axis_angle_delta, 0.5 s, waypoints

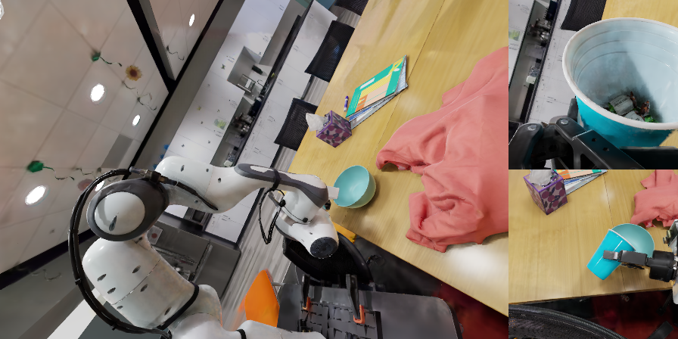R 515 23 156, 81 56 -20, 5 -40 -92, 80. Camera 80 -564 568, 56 80 -22, 24 -42 -88

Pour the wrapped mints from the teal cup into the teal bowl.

position: 1.4 -3.2 0.2; rotation: 0.92 0.36 -0.15 31.5; gripper: 8.1
